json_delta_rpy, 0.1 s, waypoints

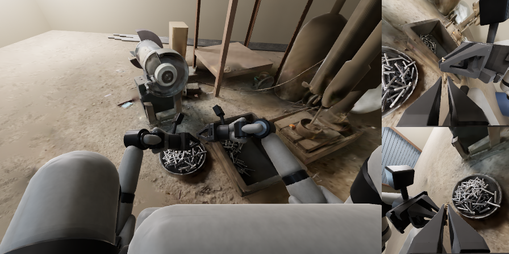R 493 25 260, 31 83 -45, 48 -55 -68, 7. L 463 36 245, 32 -83 -45, -48 -55 68, 12. Base. Camera 65 59 748, 69 0 -72, 0 -100 0

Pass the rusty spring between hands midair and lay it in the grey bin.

{"right": {"position": {"x": -1.0, "y": 0.3, "z": 0.6}, "rotation": {"roll": -0.5, "pitch": -0.1, "yaw": -0.2}, "grip": 0.02}, "left": {"position": {"x": 0.0, "y": -0.1, "z": 0.0}, "rotation": {"roll": 0.8, "pitch": 0.1, "yaw": -0.4}, "grip": 0.26}}
